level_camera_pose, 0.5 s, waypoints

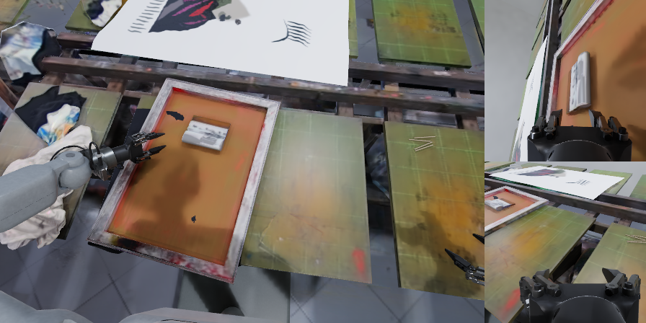R 542 699 105, -33 59 74, 91 0 41, 89. L -272 813 461, 71 42 57, -9 86 -51, 48. Camera 896, 0 91 43, 100 0 0
R636675276467559574591500541089 L432703365571542557491586449048

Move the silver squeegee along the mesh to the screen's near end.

L434705367572542556487586452046
